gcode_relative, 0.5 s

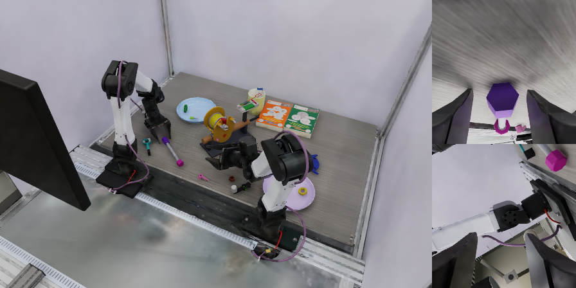R 153 7 127, 29 90 -32, -49 -15 -86, 44. L 235 291 15, -5 -27 -96, 83 -55 11, 45. Camera -623 -412 1006, 65 33 -69, 45 -89 0

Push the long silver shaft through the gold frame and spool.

T1 G91 G1 X-6.2 Y-3.6 Z-17.6 A0.4 B2.0 C-0.9 S42.4
T2 G91 G1 X-0.3 Y-0.1 Z0.1 A0.0 B0.0 C0.0 S43.5
